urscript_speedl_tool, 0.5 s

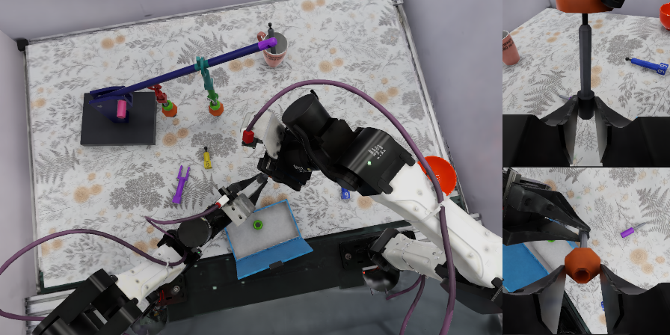R 51 651 119, -58 81 7, 30 13 94, 37. L 19 745 109, 77 -2 64, 63 13 -76, 18. Camera 883, 0 98 18, 100 0 0

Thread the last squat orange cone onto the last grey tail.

speedl(in_tool([0.003, 0.001, 0.009, 0.00, 0.03, -0.01]), a=5) # right
rq_move(255) # right
speedl(in_tool([0.003, 0.000, 0.001, 0.00, 0.01, 0.00]), a=5) # left
rq_move(255) # left
